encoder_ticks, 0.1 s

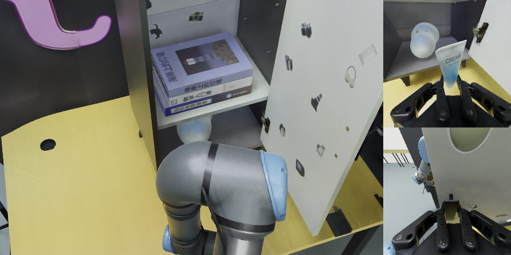R joints -78 -56 -123 -77 144 -74, 268 -223 557, -2 82 -57, 100 3 0, 33. L joints -121 -136 -128 51 100 -8, 481 -36 171, 79 -28 -55, -33 -94 0, 36. Camera -190 322 1307, 60 -20 -77, -32 -95 0
1156,1411,651,1170,3686,1209,33,667,505,587,2623,3189,1961,36

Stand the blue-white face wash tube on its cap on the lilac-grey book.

1156,1411,651,1170,3686,1209,0,691,638,628,2449,3188,1962,0
